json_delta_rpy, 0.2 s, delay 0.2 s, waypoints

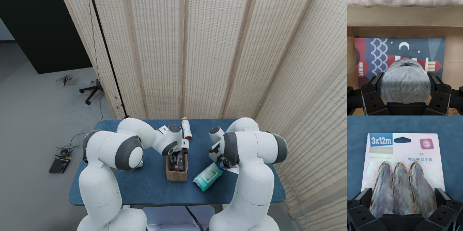R 455 -379 17, -19 -46 -87, -93 36 1, 84. L 451 16 62, 0 -1 -100, -100 -2 0, 58. Camera -126 15 1085, 70 1 -72, 2 -100 0

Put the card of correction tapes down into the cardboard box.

{"right": {"position": {"x": 0.1, "y": -0.1, "z": 0.0}, "rotation": {"roll": 0.0, "pitch": -0.1, "yaw": 0.1}, "grip": 1.00}, "left": {"position": {"x": 0.9, "y": -0.3, "z": -15.1}, "rotation": {"roll": 0.6, "pitch": 0.1, "yaw": -0.1}, "grip": 0.21}}
